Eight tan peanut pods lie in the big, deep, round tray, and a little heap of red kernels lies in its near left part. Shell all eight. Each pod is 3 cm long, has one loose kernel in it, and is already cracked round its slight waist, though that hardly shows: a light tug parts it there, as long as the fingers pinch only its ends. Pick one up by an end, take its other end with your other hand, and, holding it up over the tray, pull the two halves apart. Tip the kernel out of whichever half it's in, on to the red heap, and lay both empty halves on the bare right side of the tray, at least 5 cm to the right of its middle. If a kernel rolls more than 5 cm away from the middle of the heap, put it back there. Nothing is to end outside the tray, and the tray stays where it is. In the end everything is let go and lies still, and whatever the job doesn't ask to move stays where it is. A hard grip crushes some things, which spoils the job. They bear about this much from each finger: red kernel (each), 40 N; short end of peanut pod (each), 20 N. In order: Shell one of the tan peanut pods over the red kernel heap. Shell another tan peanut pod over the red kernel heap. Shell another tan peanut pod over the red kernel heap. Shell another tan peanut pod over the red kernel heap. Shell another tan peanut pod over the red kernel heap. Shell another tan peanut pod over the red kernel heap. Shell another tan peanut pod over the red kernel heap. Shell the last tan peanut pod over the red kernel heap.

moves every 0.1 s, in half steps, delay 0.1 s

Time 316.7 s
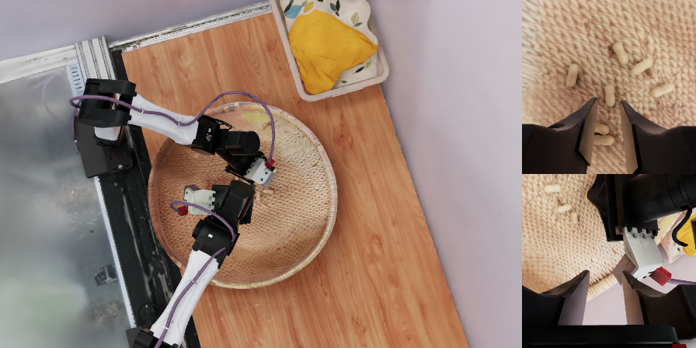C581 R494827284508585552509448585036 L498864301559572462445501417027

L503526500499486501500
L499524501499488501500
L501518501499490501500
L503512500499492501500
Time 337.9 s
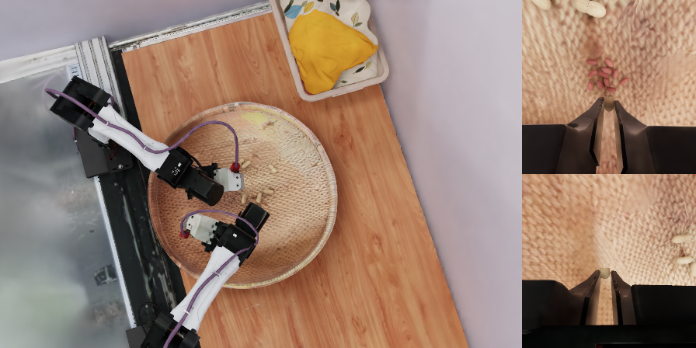C581 R482855256470594515532495595012 L464865293537593503507500400012

R490558485500500508500 L477508507496472541500
R489550488502500509500 L478508509496472541500
R492544491501500507500 L478508509496478544500
R492542491501500507500 L475508508495482545500
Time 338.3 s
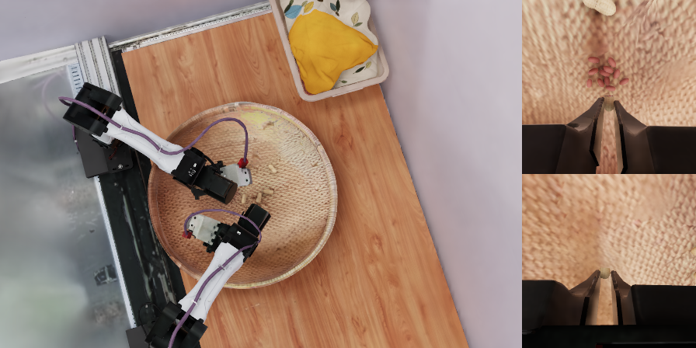C581 R481863255467594512532499595012 L465865293523597503518499402012

R491536487500500508500 L475506508494488548500
R490532485500500508500 L473504508494492548500
R490528485500500508500 L479504503493496549500
R490524485500500508500 L484504501493498549500
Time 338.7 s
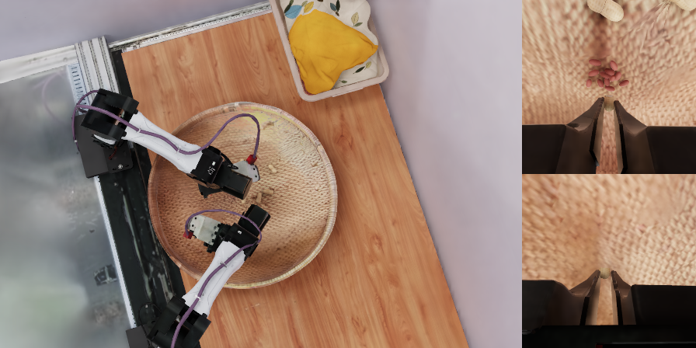C581 R481868254467594512532499595012 L466866293507600501524499403012

R491522487501500507500 L489502497493500549500
R491520487501500507500 L489500497493502549500
R491516487500500508500 L479498500496502541500
R491512487500500508500 L468496507497502532500
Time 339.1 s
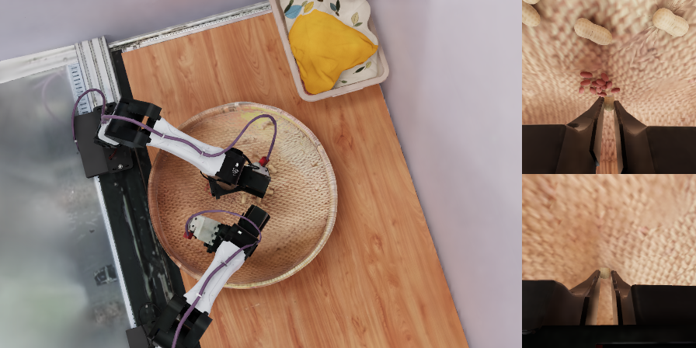C581 R481870254467594512532499595012 L470867292492600497525499403012

R491510487500500508500 L463494509500502524500
R491508487501500507500 L467494511502502520500
R491506487501500507500 L474496510502500517500
R491506487501500507500 L475496508501500516500
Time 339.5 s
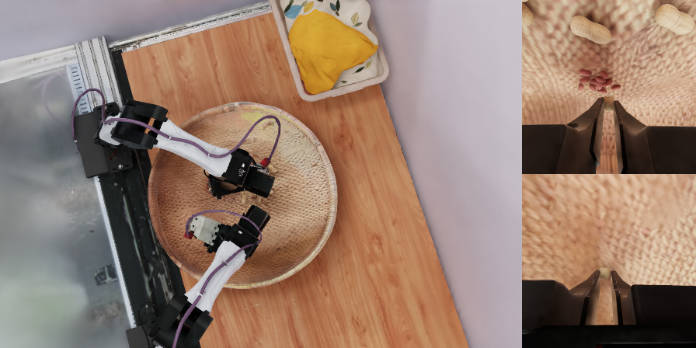C581 R481871254466593512533500595012 L469866292485599496524500403012

R493502493 L480498507501500513500
R496498498 L484500506501500510500
R497496500 L491500502501500507500
hold
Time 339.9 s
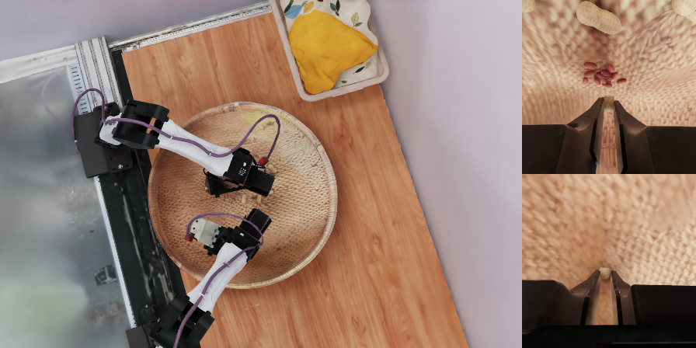C581 R480872253464592512533500594012 L466866293480598496524501403012

hold
hold
hold
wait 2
R491482487494500502512 L505496503502504493500
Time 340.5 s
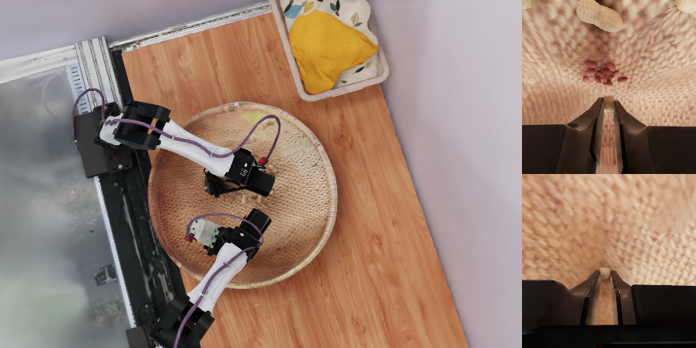C581 R480872253463592512532500595012 L466866293479598496524502403012

R483468475488500508512 L510490505502510487500
R479438470487502506510 L523482501503518479500
R483408475490504504500 L534472496502524469500
R498370489501510489500 L569460481500532457500
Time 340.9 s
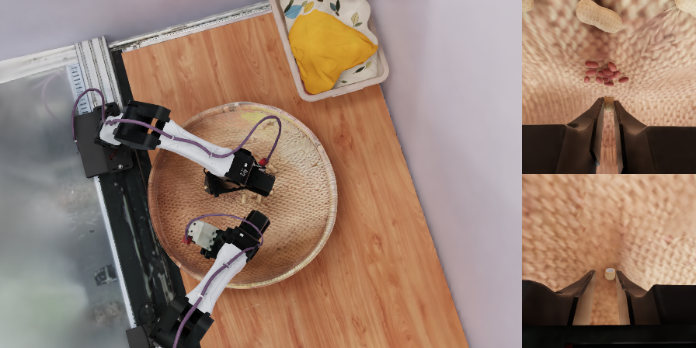C581 R477869249460591507532506594023 L466866293479598497521502402012

R507344496510514478500 L603448465498538443500
R509334486518520466500 L644450442497544436500
R513332475522524456500 L666460430497546433500
R533346476527526452500 L684476424498546435500
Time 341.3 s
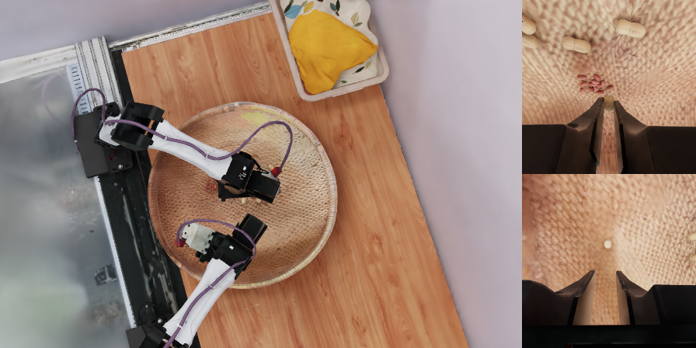C581 R478847249470594518537494593023 L479859289500600497504497400012

R553358485531524451500 L691496423499544436500
R598386496533526452500 L681506424501542438500
R631410496530528455500 L676500424498540435500
R659442489524530460500 L635504436496534442500
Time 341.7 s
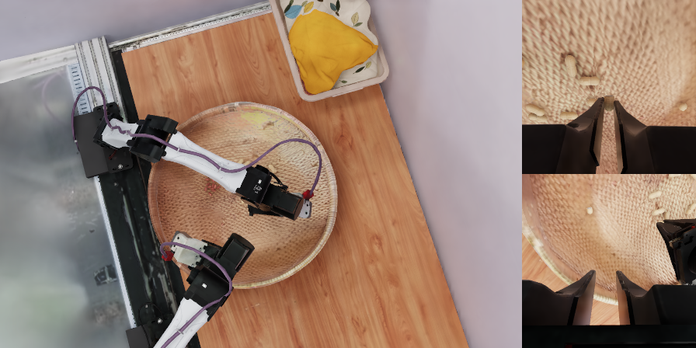C581 R484827245492593536542471586023 L505860279525597492483496401012

R669460491522526462500 L601510448497528449500
R649478493515520468500 L563530465498518464500
R628492496508516476500 L538552477501510477500
R589494509505508482500 L522556483501506486500
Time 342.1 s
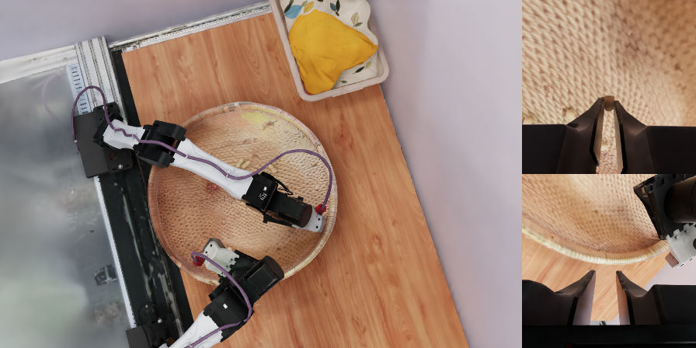C581 R503823239510590542551459576023 L516863274539591487471498404012

R560488516505504485500 L515554487502504490500
R539482519506500486500 L512536487502502490500
R533480519506500486500 L515518484501502489500
R532480517505500488500 L518504484499502487500
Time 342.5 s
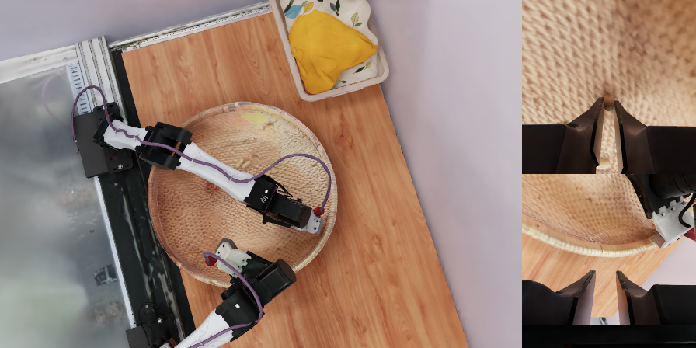C581 R509825239512590542552458575023 L516870274538592487469499405012

R532480517505502488500 L517502483499502487500
R526484514505502490500 L515502484499502487500
R519494510502502493500 L515504484501500489500
R510500502 L512502487499500490500
